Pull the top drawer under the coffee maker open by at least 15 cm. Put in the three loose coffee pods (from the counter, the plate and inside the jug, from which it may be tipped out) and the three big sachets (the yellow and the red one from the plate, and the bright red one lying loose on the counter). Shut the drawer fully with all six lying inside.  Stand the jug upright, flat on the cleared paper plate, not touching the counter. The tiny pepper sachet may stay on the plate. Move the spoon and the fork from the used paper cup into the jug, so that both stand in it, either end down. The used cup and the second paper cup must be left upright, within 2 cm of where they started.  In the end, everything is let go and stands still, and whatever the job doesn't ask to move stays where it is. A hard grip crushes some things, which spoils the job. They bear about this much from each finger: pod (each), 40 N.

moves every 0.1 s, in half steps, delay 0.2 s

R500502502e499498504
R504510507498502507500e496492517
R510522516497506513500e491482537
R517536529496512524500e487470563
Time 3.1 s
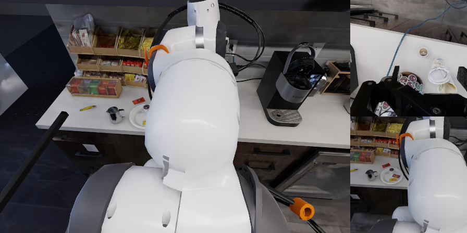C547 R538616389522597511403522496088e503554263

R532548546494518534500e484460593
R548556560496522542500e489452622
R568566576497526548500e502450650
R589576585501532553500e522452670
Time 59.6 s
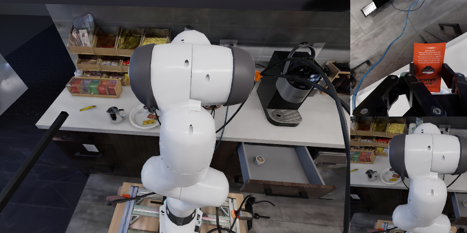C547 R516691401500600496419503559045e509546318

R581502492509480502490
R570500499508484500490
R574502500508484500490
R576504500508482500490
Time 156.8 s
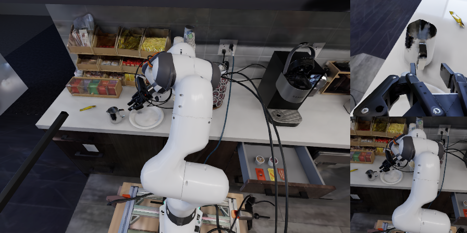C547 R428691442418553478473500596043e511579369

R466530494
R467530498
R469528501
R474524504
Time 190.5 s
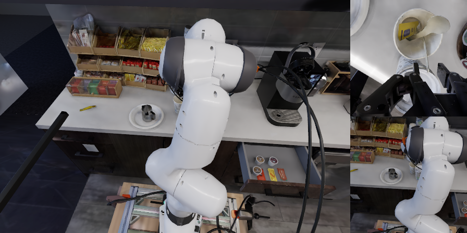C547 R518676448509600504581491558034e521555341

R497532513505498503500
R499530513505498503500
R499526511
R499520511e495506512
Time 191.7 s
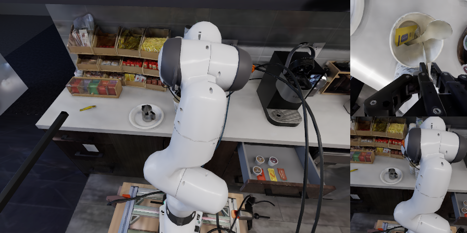C547 R518681450509599506581489558014e520556344

hold
hold
hold
hold
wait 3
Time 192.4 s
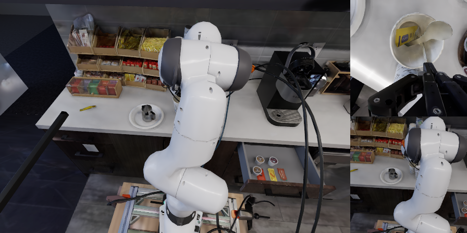C547 R517681450508599506580490559002e520557344

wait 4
R503476495495500497498
R506452492490500494498
R504420491483500488498
R499392496478500485498
R492368502477500481498
R487358505475500482498
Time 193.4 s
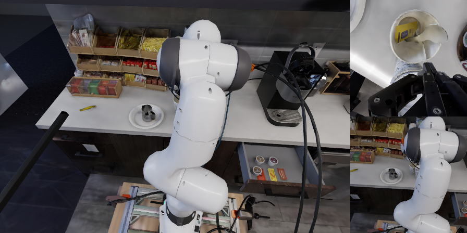C547 R518677449511599501580490559002e518556343

R484348504480502484498
R486344501484502487498e472496495
R477386489490486492498e472486478
R465430474494470500498
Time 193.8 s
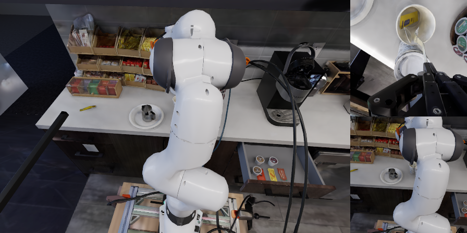C547 R515657448519598490579491561002e515555341

R443470463497458503498
R431492455497454505498
R447500462499466504498
R443500469501464504498
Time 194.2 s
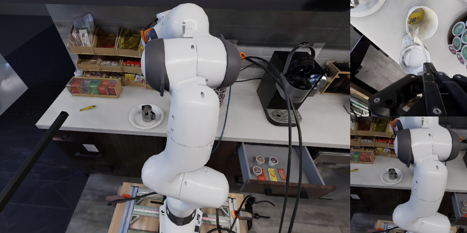C547 R510647447521597490571491570002e511553338

R443496477501458506498
R430494482502452508498
R418492485504448507498
R417490488504448507498
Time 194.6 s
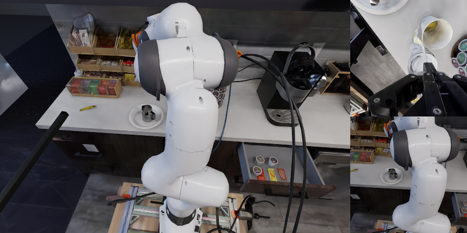C547 R500647443521598493555494583002e509551334

R417490488504446507498
R419492487502450508498
R423492488501454506498
R434492490503462505498
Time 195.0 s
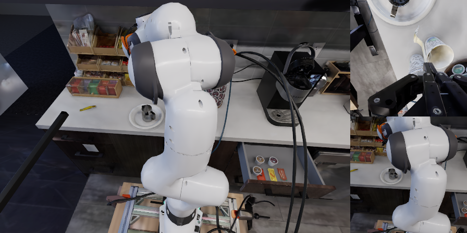C547 R485647442517598499528496596002e506550331

R444496491503466505498
R455500493503470505498
R465500492503472503498
R474500494503478503498
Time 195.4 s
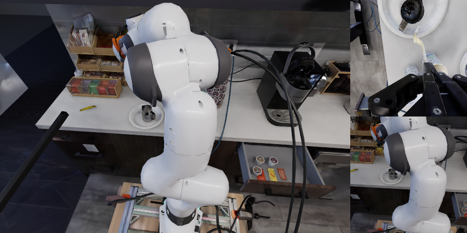C547 R474647441514599502508496600002e504549330

R480504495502486501498
R486506495502492501498
R488508495
R489510497
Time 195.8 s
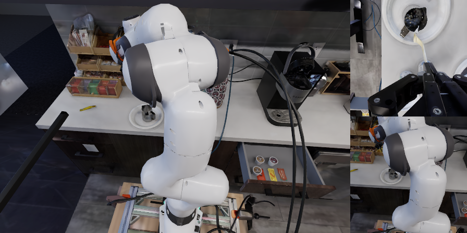C547 R470648440512599504497496600002e504549330

R489512499
R490510500
R492508502
R495504503
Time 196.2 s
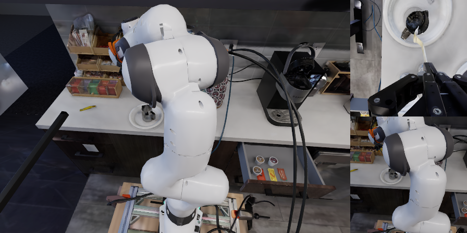C547 R468650440512599504496496600002e503549330

R497502505
R497502505
R497502505
R499502504
hold
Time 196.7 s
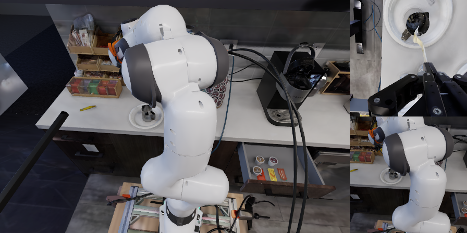C547 R467650439512599505495496600002e503549330

R503502503
R503500503
R505500503
hold
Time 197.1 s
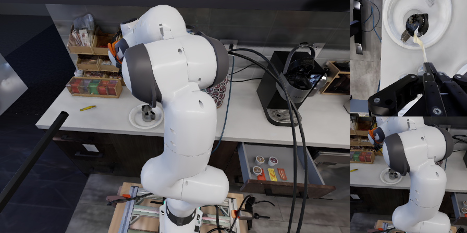C547 R467650440511599505495496600002e503549330

hold
hold
hold
hold
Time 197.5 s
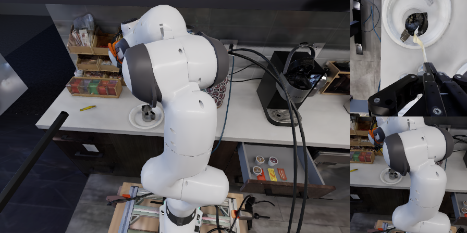C547 R467650440512599505496495600002e504549330

hold
R496518499
R492536500
R487560499
R483576498
R483586498
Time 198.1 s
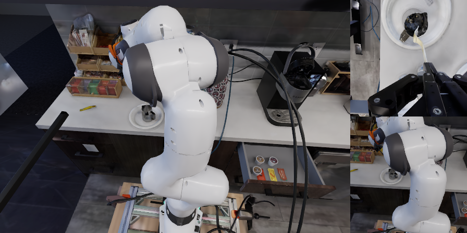C547 R467653440512599506496495600002e504550331

R481588497
R485562498
R491556498
R498548500
